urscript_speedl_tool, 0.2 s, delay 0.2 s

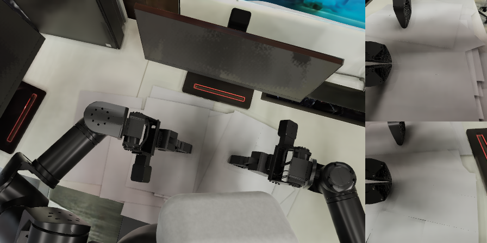R 150 1102 113, -56 81 16, 78 58 -22, 0. L 21 1101 146, 58 81 -12, -79 59 18, 0. Camera 1129, 0 98 21, 100 0 0

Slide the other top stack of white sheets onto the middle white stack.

speedl(in_tool([0.000, 0.000, 0.000, 0.00, 0.00, 0.00]), a=5) # right
rq_move(255) # right
speedl(in_tool([-0.001, 0.067, -0.046, 0.00, 0.00, 0.00]), a=5) # left
rq_move(255) # left
